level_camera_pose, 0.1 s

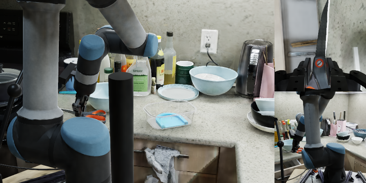R -203 543 1194, -23 92 33, 28 -26 92, 21. Camera 631, 0 37 93, 100 0 0
R449636548477592533528474592021

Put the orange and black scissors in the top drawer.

R433651547476592532523473594000
